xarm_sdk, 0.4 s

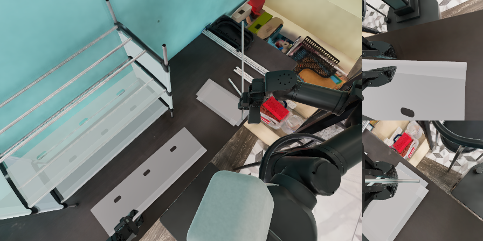R 244 -502 86, 3 -14 -99, 78 62 -7, 9. L 268 244 16, 11 -28 -95, 99 -5 12, 16. Camera 206 16 996, 24 -25 -94, -72 -69 0
right.set_servo_cartesian([243.5, -502.4, 86.1, -176.2, 7.1, 128.8])
right.set_gripper_position(87)
left.set_servo_cartesian([267.8, 243.6, 16.5, 172.6, 15.6, 85.2])
left.set_gripper_position(147)

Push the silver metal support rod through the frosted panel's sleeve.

right.set_servo_cartesian([245.2, -478.8, 85.3, -176.7, 7.3, 125.8])
right.set_gripper_position(0)
left.set_servo_cartesian([269.7, 263.8, 17.9, 172.1, 15.0, 86.3])
left.set_gripper_position(0)
